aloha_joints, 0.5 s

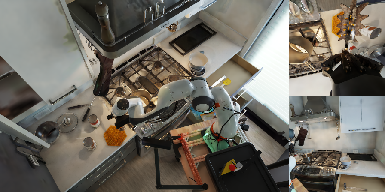R joints 53 33 22 -90 -32 137 72, 275 724 231, 26 24 -93, -33 93 15, 11. Camera -319 645 1517, 48 -12 -87, -25 -97 0
[0.931, 0.583, 0.381, -1.566, -0.563, 2.394, 1.254, 0.12]

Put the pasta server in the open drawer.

[0.911, 0.546, 0.406, -1.601, -0.552, 2.369, 1.253, 0.00]
